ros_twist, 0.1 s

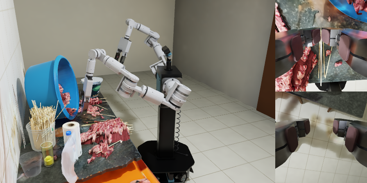R 445 -468 1037, 34 5 -94, 49 -86 13, 72. L 684 339 876, 21 4 -98, 21 -98 0, 15. Base. Head 0 30. Camera 379 1986 1640, -5 -94 -34, -100 6 0

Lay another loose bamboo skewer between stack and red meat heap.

right_twist: {linear: {x: 0.000, y: 0.000, z: 0.000}, angular: {x: 0.00, y: 0.00, z: 0.00}}
right_gripper: {position: 0.071}
left_twist: {linear: {x: 0.056, y: -0.021, z: -0.370}, angular: {x: -0.09, y: 0.37, z: -0.02}}
left_gripper: {position: 0.015}
cmd_vel: {linear: {x: 0.000, y: 0.000}, angular: {z: 0.02}}
head: {pan: 0.00, tilt: 0.00}
